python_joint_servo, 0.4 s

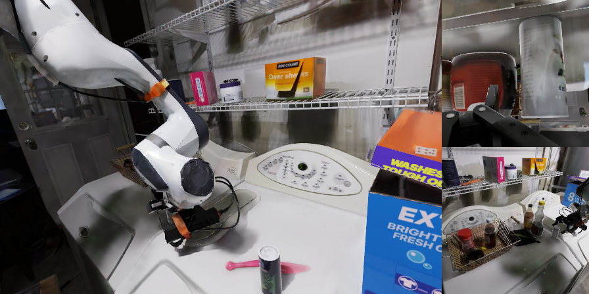R joints 34 16 -42 -144 84 112 -152, 447 121 68, 17 82 -55, -98 20 0, 88. Camera 198 -479 417, 60 75 -29, 75 -65 -12
arm.servo_j([0.585, 0.275, -0.726, -2.517, 1.471, 1.959, -2.653])
arm.gripper.move(0.088)

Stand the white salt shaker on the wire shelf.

arm.servo_j([0.601, 0.294, -0.710, -2.510, 1.494, 1.992, -2.659])
arm.gripper.move(0.049)
